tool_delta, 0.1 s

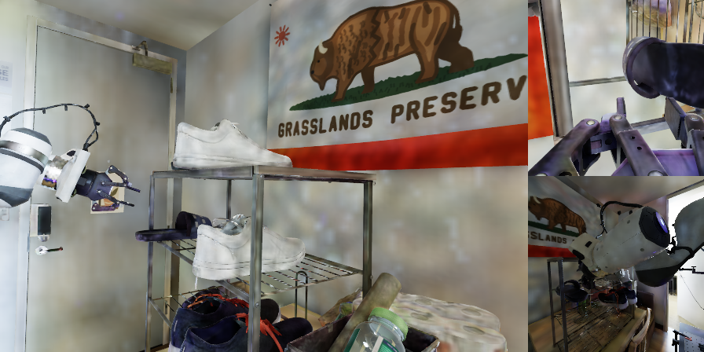R -388 59 875, 82 32 48, -28 95 -17, 41. Camera 605, 0 -2 100, 100 -3 0

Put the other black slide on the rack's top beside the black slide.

R504506568506492498501
